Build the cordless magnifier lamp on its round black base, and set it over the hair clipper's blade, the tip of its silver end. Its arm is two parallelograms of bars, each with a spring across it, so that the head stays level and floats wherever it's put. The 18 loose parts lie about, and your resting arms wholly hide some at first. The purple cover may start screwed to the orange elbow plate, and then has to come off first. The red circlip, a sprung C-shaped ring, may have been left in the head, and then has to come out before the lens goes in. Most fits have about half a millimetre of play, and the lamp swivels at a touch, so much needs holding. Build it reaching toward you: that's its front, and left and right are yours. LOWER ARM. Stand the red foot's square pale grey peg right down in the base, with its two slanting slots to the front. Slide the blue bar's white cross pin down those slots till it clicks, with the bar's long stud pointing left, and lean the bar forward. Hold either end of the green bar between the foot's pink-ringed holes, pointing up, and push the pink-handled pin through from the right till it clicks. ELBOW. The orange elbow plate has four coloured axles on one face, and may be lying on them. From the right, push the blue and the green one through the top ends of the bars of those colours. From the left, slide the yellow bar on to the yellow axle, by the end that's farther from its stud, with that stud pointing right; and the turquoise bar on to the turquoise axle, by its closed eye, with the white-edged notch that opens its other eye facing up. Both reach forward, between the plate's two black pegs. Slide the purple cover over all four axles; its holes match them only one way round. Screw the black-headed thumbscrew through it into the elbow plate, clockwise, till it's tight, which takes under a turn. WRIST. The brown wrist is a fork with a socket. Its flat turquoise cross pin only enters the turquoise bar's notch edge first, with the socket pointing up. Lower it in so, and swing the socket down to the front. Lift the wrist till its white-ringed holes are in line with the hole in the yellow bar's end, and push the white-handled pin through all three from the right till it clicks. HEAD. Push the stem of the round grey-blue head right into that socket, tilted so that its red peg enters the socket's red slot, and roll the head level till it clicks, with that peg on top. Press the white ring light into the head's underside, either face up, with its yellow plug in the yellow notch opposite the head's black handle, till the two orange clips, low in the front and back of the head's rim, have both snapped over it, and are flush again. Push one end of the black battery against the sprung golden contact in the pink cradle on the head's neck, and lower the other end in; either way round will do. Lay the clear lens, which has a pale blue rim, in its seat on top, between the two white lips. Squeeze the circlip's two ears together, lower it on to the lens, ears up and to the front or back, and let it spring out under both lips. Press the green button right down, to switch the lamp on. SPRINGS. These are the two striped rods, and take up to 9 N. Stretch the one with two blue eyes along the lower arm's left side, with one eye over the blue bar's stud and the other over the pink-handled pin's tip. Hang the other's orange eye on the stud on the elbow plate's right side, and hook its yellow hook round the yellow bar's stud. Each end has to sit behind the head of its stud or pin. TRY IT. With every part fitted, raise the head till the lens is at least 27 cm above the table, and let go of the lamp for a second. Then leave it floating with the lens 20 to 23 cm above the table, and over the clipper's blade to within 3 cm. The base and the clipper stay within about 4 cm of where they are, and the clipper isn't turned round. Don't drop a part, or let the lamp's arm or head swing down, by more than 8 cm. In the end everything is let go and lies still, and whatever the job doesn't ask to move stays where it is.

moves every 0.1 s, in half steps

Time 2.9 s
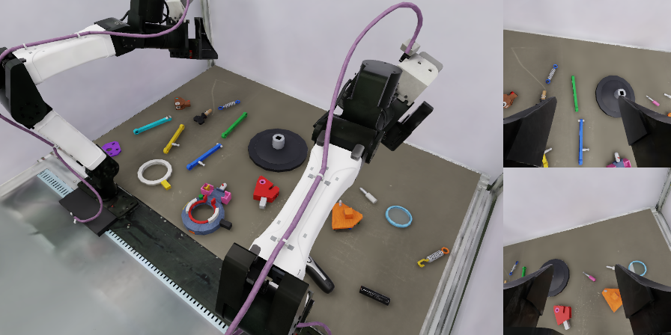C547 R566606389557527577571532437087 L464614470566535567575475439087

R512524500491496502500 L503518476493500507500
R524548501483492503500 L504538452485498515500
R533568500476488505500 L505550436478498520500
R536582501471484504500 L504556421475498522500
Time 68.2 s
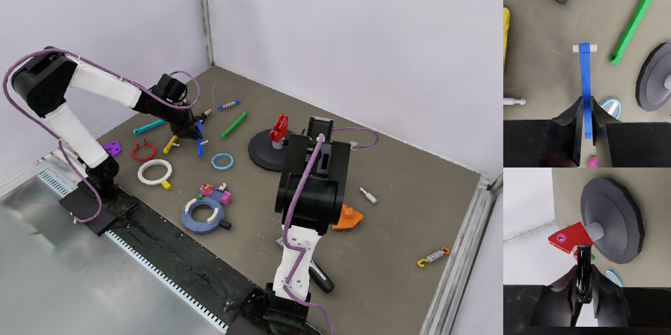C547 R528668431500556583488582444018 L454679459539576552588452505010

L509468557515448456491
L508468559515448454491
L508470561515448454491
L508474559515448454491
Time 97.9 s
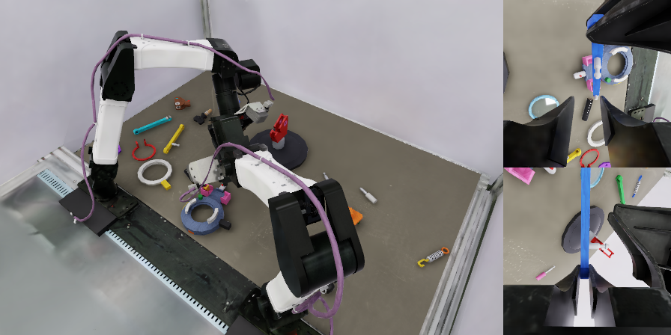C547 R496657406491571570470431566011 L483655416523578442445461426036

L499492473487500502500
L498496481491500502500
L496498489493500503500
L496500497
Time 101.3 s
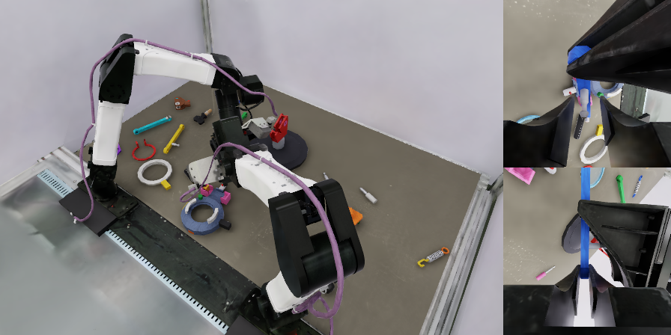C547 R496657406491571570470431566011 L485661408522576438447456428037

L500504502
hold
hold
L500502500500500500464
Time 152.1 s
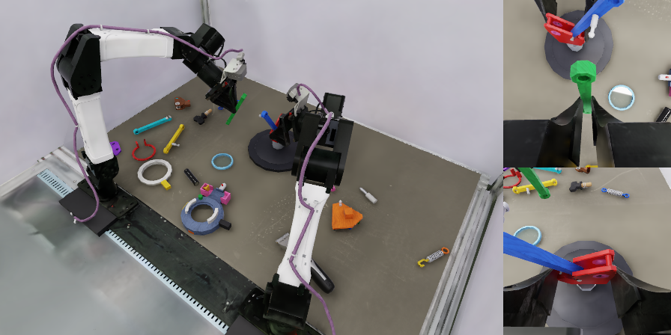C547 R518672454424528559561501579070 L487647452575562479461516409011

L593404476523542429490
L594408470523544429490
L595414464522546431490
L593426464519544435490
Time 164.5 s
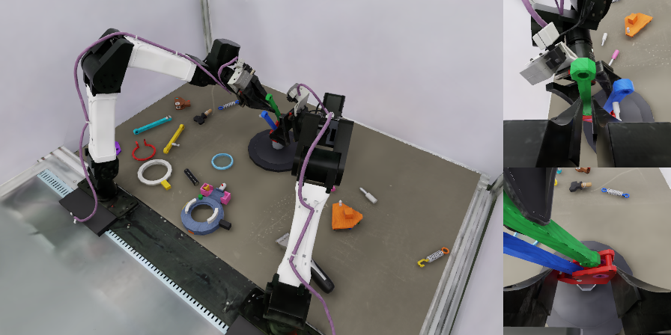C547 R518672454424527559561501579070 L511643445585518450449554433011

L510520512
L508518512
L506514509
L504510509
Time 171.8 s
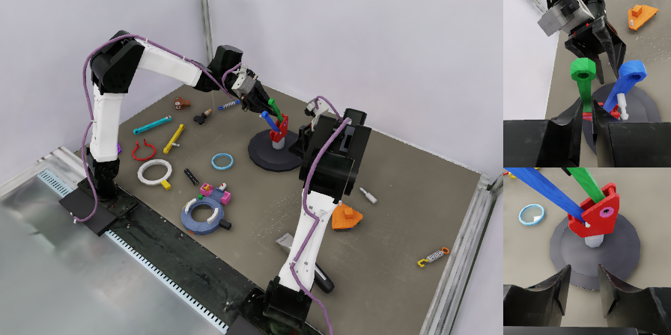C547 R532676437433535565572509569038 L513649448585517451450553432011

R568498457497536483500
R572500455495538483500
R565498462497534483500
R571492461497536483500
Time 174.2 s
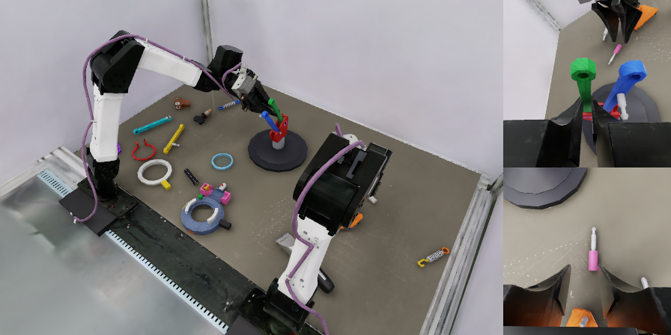C547 R557686410479558578597504523038 L513649448585517451450553432011

R522480502507506493500
R520482504506506493500
R511486504503504495500
R505494503
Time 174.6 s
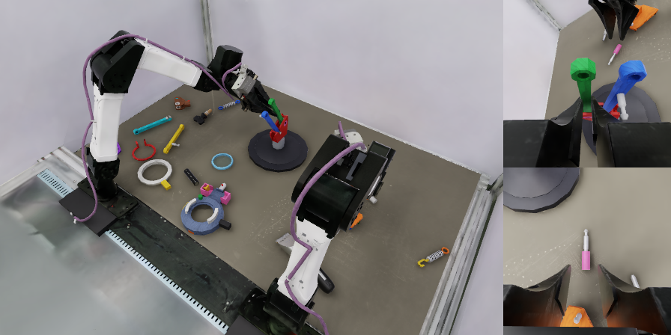C547 R559683410483557581598500520038 L513649448585517451450553432011

hold
hold
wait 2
R494518507
R493532513
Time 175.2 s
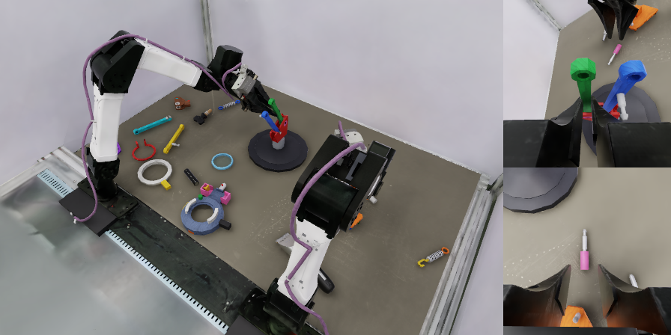C547 R560683411484557581598499519038 L513649448585517451450553432011

R492542517
R491552514499498504500
R486548509
R486540509
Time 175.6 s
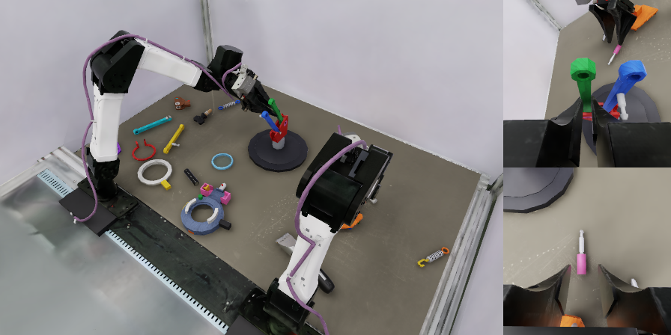C547 R560687412485556581598500519038 L513649448585517451450553432011

R488534510
R488534510
R487536505
R487538505
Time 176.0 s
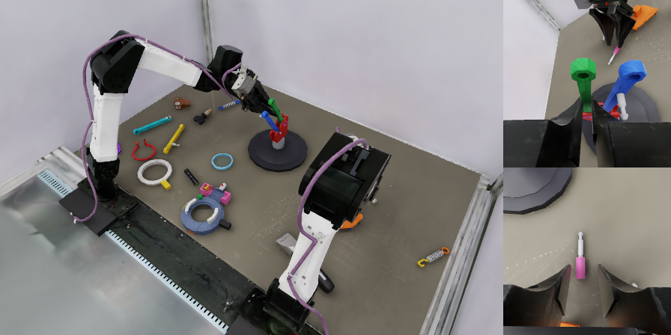C547 R561689413485555582598499519038 L513649448585517451450553432011

R487538505
R487538505
R485534501495498503500
R488528500
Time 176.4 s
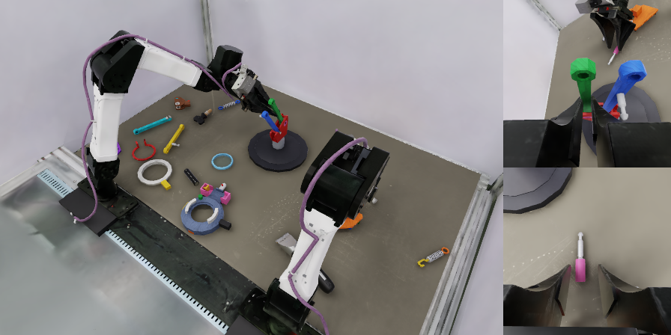C547 R560691414485555582598499519038 L513649448585517451450553432011

R488524500
R488522500
R488522500495498503500
R486524497495498503500
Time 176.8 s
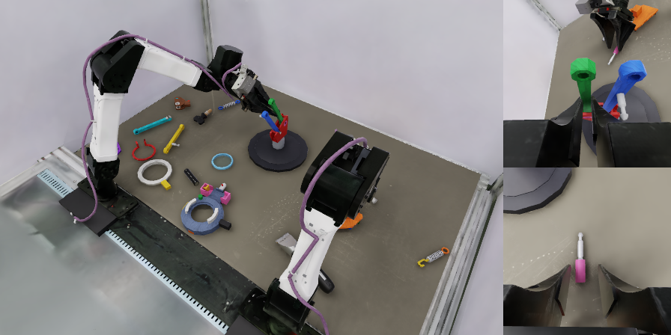C547 R560691414485555582598499519038 L513649448585517451450553432011

R488522498495498503500
R493516496
R498506500
hold
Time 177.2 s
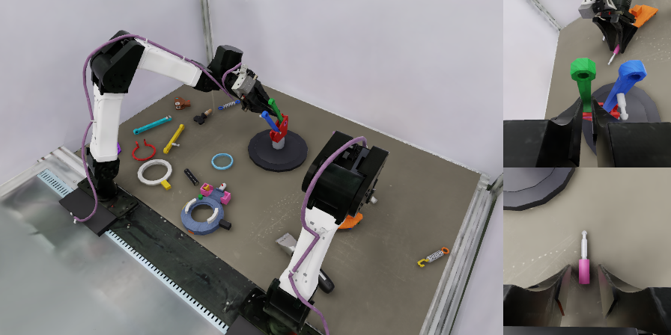C547 R559694414484556581598500520038 L513649448585517451450553432011

hold
R500502500498500500462
R500502500498500500462
R498502498498500500475
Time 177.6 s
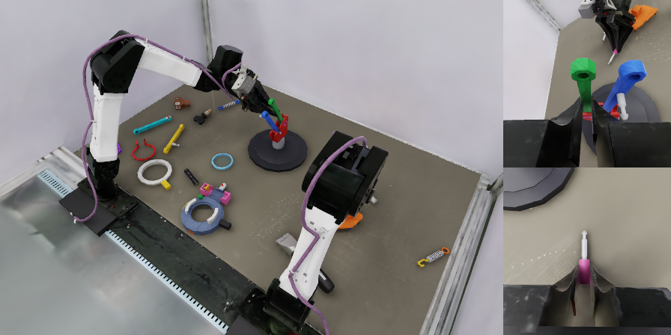C547 R559693414484556581598500520013 L513649448585517451450553432011

R498502498498498502488
R498502498498498502488
R498502498498500502488
R495466503500496502490
R493428507500494502490
R483414525502480502490
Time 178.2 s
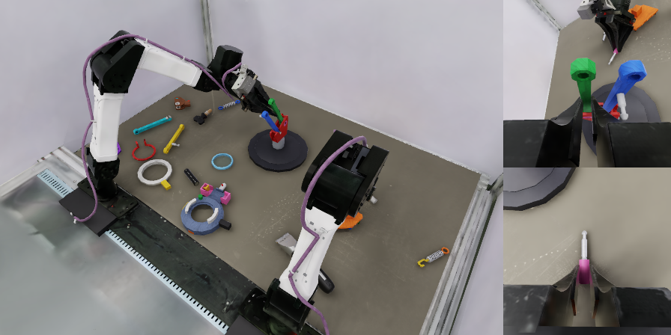C547 R558693414482558579598503520013 L513649448585517451450553432011

R472400545506466499490
R468402567513454498490
R460418565512448500490
R452444558507444504490
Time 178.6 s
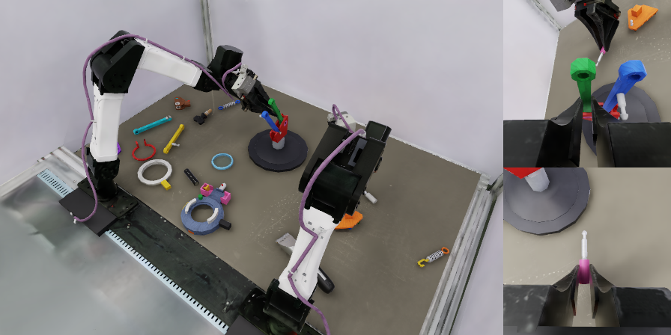C547 R556679425469556577593500537013 L513649448585517451450553432011

R447464548503444507490
R445466548503444507490
R445458548505442507490
R445452548507444506490
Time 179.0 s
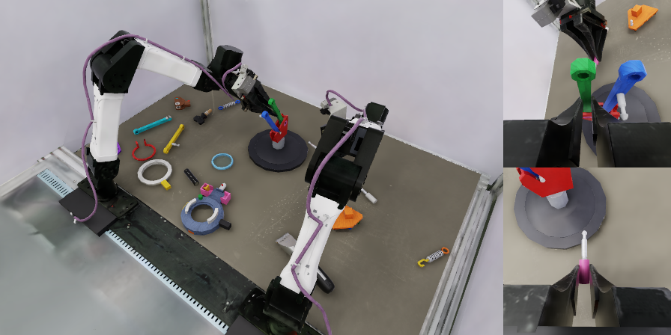C547 R551676435451556567581501558013 L513649448585517451450553432011

R449452541507448507490
R452462523504456509490
R455470511502466509490
R456476503502476511490
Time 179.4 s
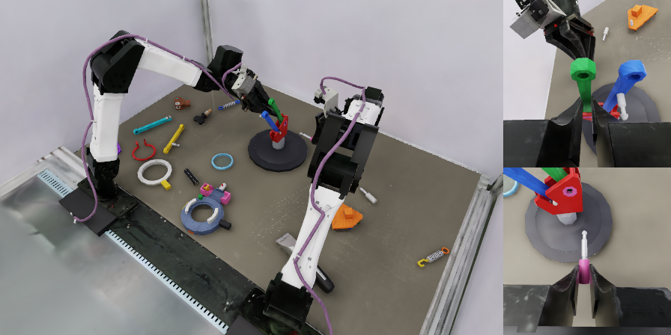C547 R546673442440556557569501572013 L513649448585517451450553432011

R460476504502482509490
R465472511507484507490
R472470517509486508490
R476472516509488508490
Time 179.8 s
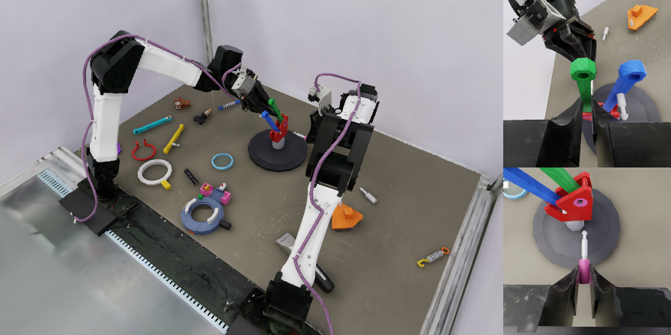C547 R542672443436556553565503576013 L513649448585517451450553432011

R479472514509490508490
R477472514507490507490
R479472512509490506490
R483472511509492506490
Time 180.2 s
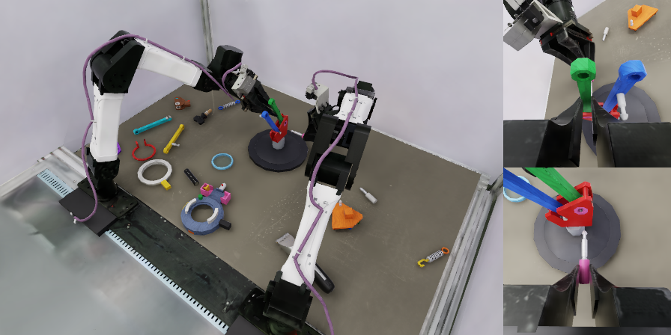C547 R540672445434556551563503578013 L513649448585517451450553432011

R487476505509494506490
R491476504509494508490
R493476505509494506490
R493476505509494506490
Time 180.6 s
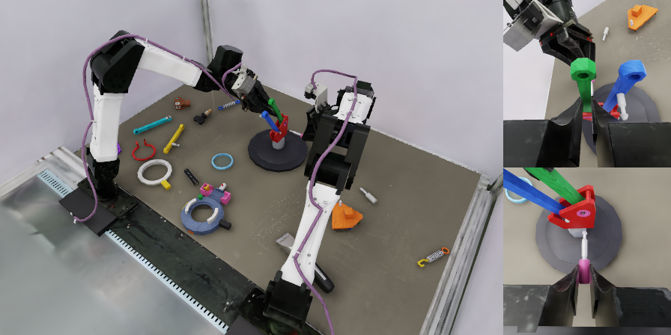C547 R539671445433554550561503579013 L513649448585517451450553432011

R495478505509496506490
R495484503505498505490
R498490502
R502494502
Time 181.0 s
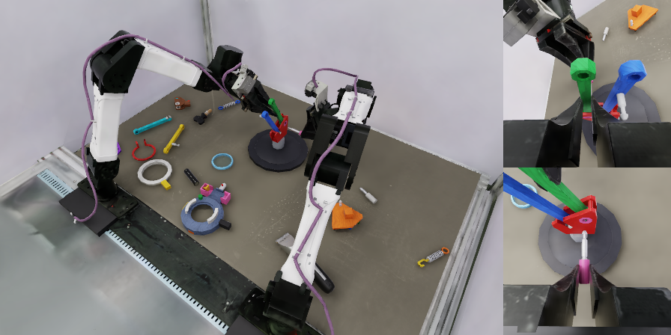C547 R538670445431552550560503580013 L513649448585517451450553432011

R504496501
R504496501
R504498501
hold
hold
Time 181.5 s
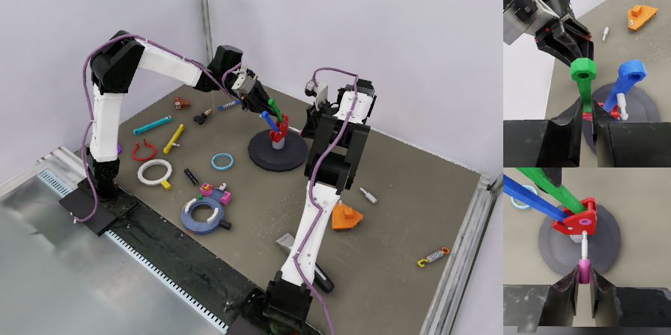C547 R538669446431551551560502580013 L513649448585517451450553432011

hold
hold
hold
L502498500
L502496498
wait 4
R497498504
R493494507
R490492508
R488494508
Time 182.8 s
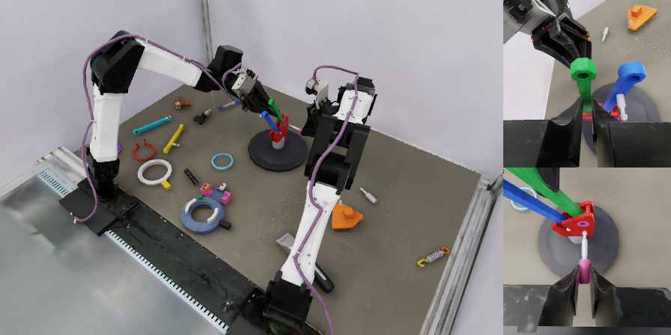C547 R538668446431551551561502579013 L513649448585517451450553432011

R489500506
R489502504
R493504505
R495504503
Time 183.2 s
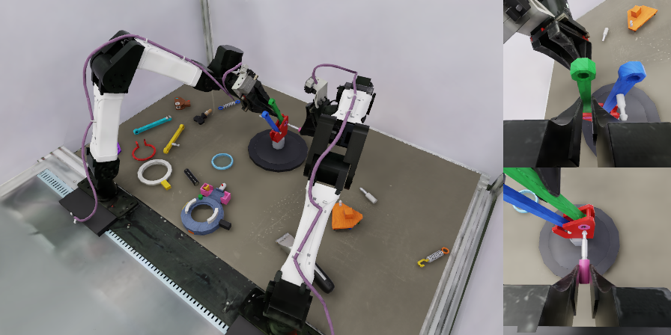C547 R537667446431551551561503579013 L514649448585517451450553432011

R495504503
R495504503
R495504503
R497504504
R500504502
hold
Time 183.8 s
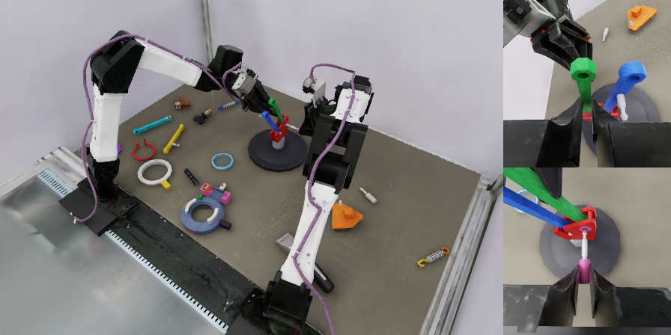C547 R536668447431552551561503580013 L514649448585517451450553432011

R504502503
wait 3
R500500500
R498498502
R496498501
R495498503
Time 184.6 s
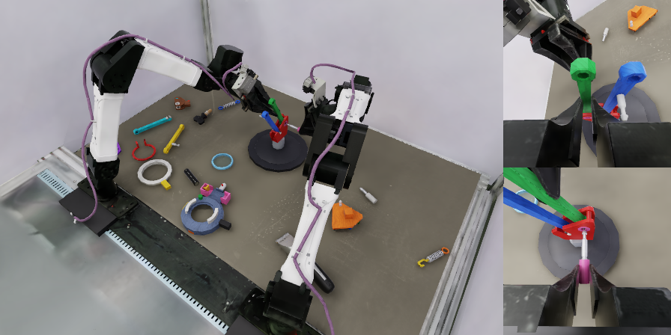C547 R536667447431552551561502579013 L514649448585517451450553432011

R493498505
R489498506
R486500507
R484500507
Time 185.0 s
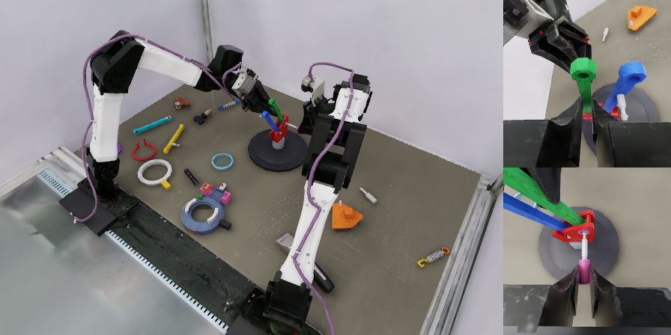C547 R535667448431552551561502579013 L514649448585517451450553432011

R484500507
R486500507
R489500506
R489500506
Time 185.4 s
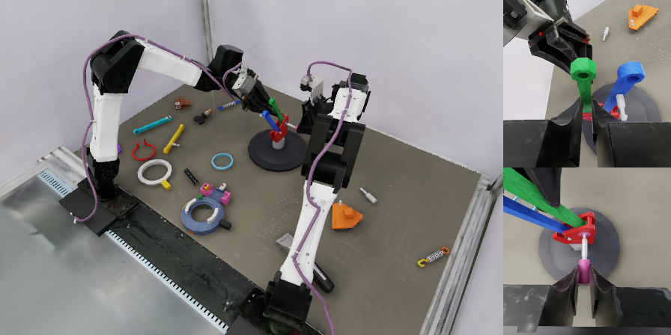C547 R535667448432552551561503579013 L514649448586517451450553432011

R489500504
R489500504
R491500504
R493500503
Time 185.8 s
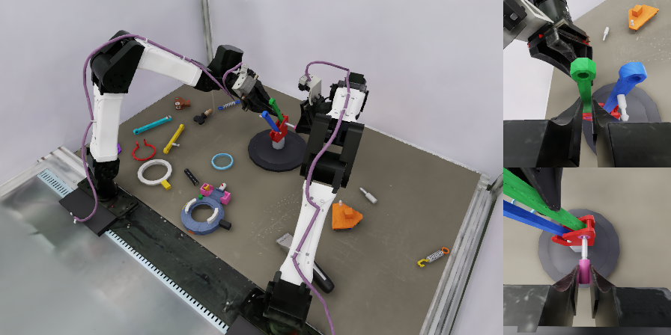C547 R534667449432552551561502579013 L514649448586517451450553432011

R496500499
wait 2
R499502496
R499502496
R499502496
R499502496
R499502496
R499502496
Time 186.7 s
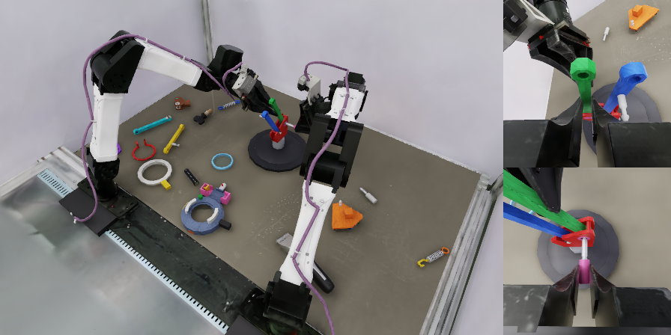C547 R533667449432552551561501579013 L514649448586517451450553432011

hold
hold
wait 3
R496498499495500505490
R489500504493500507490
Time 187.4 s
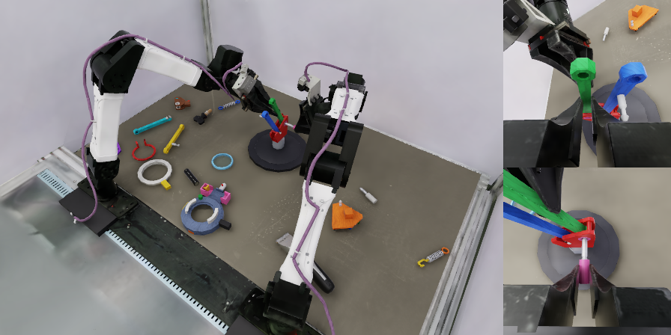C547 R533667449431552551561502579013 L514649448585517451450553431011

R489498504491500506490
R489498506493498507490
R486498507495498503490
R484498509502498498490
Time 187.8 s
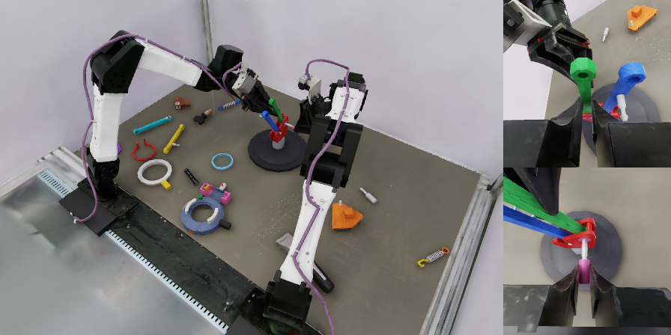C547 R533667449430551550561506579013 L514649448585517451450553432011

R481498512507498493490
R482498511507498493490
R483498511507498493490
R483498511506498493490
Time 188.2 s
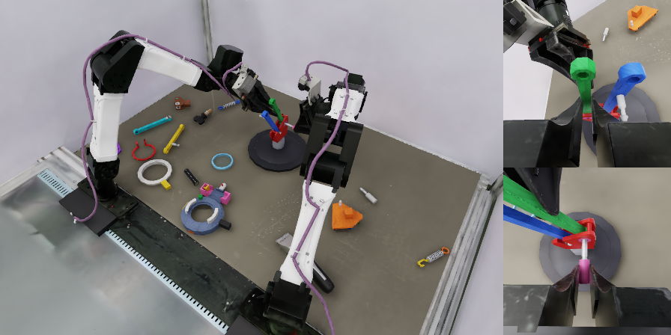C547 R533668449430550551561504579013 L514649448585517451450553431011

R484498509503498495490
R484498509503498495490
R484498509503498495490
R486496509503498495490
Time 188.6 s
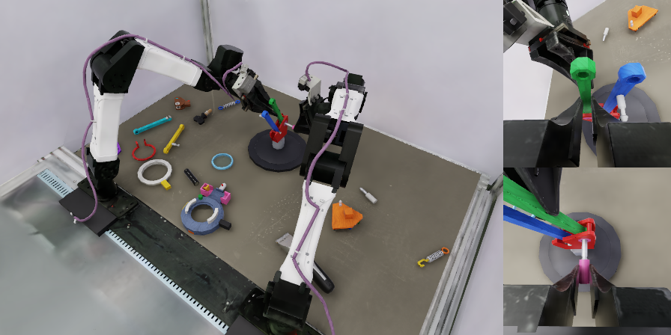C547 R532667450431550551561504579013 L514649448585517451450553431011

R486496509503498495490
R488498508
R496498501
R509500494
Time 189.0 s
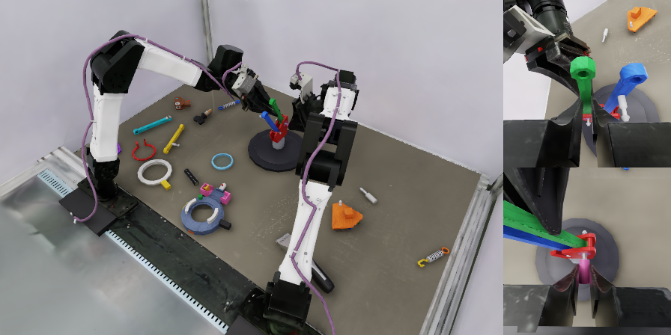C547 R528667452431551551559499581013 L514648447585517450450553432011

R517500489495504503490
R515500489495504503490
R505498495496504501490
R494498499498502500490
R487496503
R493496505
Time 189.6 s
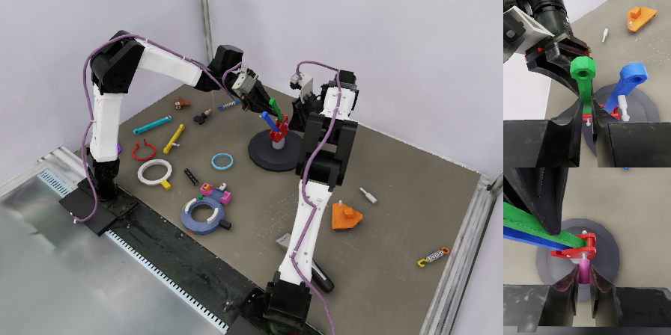C547 R528667452431551551560500580013 L514648447585517450450553432011

R489494506500500498490
R486494507
R482494509
R480492510505498497490
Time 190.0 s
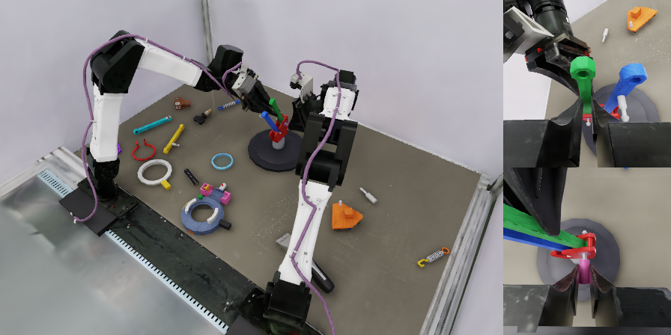C547 R528667452431551551560501580013 L514648447585517451450553432011

R475492511505498497490
R473490513504496499490
R478490510
R480490508
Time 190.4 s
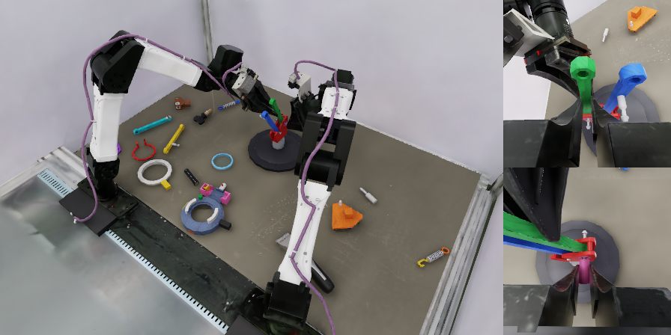C547 R527667453432551552560500580013 L514648447585517451450553432011

R480490506
R480490506
R480490506
R480490506
R482490507
R485490503
R487490503
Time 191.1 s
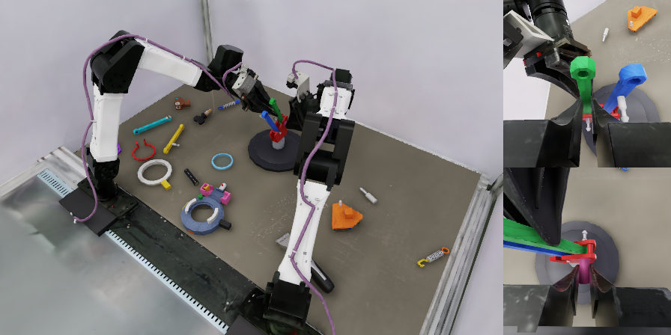C547 R527667454432552552560499580013 L514648448585517451450553432011

R489490504
R489492502
R489492502504496503490
R489492502505496503490
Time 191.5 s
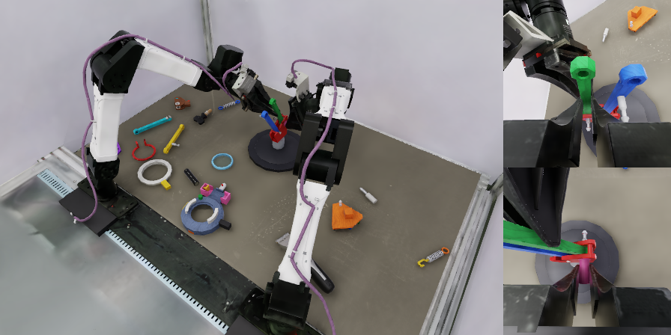C547 R527667454433553552561499580013 L514648448585517451450553432011

R489492502505496503490
R489492502505496503490
R491492502504496503490
R491492502504496503490
R491492502504496503490
R491492502504496503490
R491492502504498503490
R491492502
R491494502
R491494502
R493494503
R493494503
R493494503
R493494503
R493494503
R493494503
R493494503
R494494501
R494494501
R496496501
R500500500500500500490
R500500500500500500518
R500498500500500500518
R500498500500500500516
R516506499499504496500
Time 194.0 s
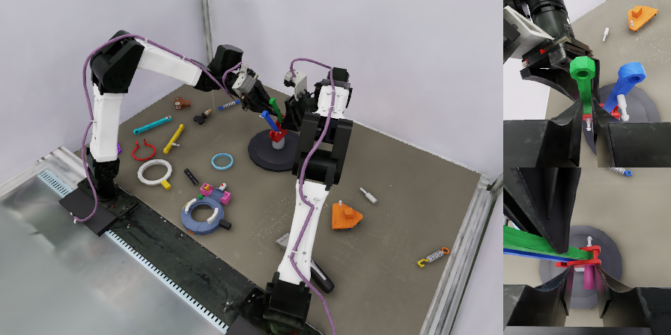C547 R524666454430551551559500581029 L514648448585517451450553431011

R518506502499504494500
R518506502499504494500
R516506501499504494500
R516506501499504494500
R516506501499504494500
R516506501499504494500
R516506501499504494500
R514506501499504496500
R514506501499504496500
R514506501499504496500
R514506501499504496500
R512506500499504496500
R512506500499504496500
R512504500
R512504500
R510504500
R510504500
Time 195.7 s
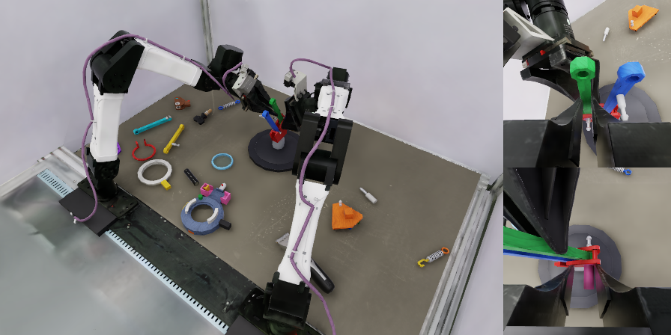C547 R525666454431552551559499581029 L514648448586517451450553432011

R510504500
R506502499
R506502499
R504502499
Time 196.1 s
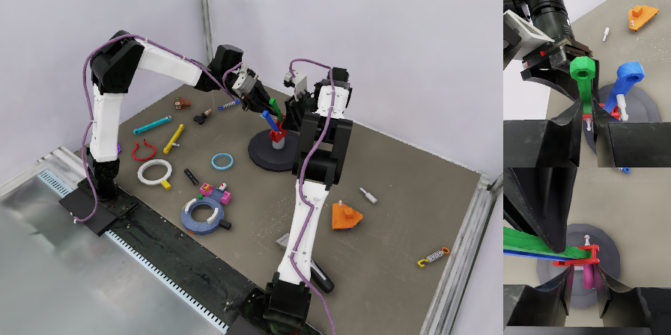C547 R525667454432552551560499580029 L514648448586517451450553432011

R504500499
R504500499
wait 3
R524486484
R545474470500502500500
R543472470
